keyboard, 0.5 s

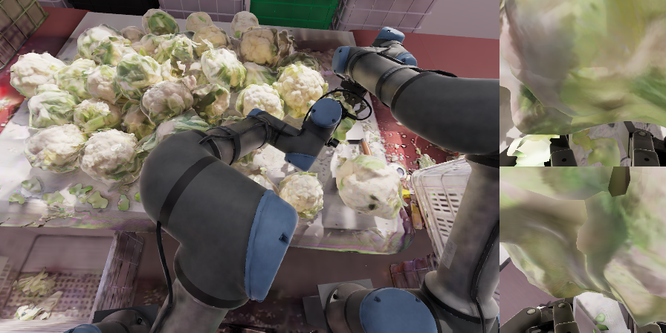R 396 708 642, -21 95 -22, -72 0 69, 40. L 292 713 519, 26 89 37, 81 1 -59, 44. Camera 760, 4 87 49, 100 -4 0

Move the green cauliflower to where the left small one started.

R> r20 s5 x1 L> d1 r20 s4
